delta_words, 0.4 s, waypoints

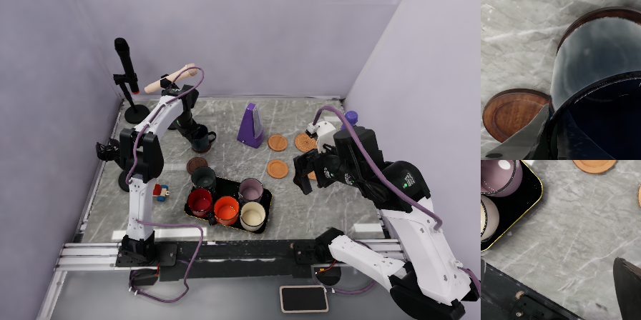R 204 555 297, -37 71 60, 85 0 52, 88. L -194 780 565, -16 98 14, 76 3 65, 7. Camera 858, 2 86 51, 100 -2 0

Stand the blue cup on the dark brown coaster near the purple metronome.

R right 0 tipaway 0 open 1 L left 3 away 4 tipaway 2 tipleft 1 close 7
